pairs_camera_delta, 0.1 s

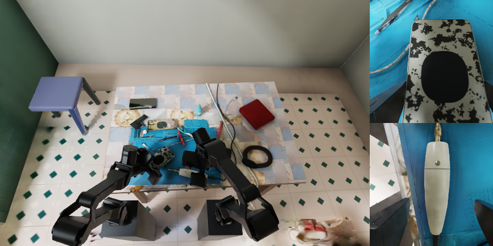R 47 196 915, -26 46 85, 19 -84 51, 60. L -138 181 994, 54 -7 84, 68 62 -38, 67. Camera 979, 1 -50 -86

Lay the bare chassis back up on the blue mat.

R: position x=-8 y=+14 z=+22 rotation rx=+0.1 ry=-0.3 rz=-0.1 grip=-2 | L: position x=+0 y=+4 z=+7 rotation rx=+0.1 ry=-0.1 rz=+0.3 grip=-7
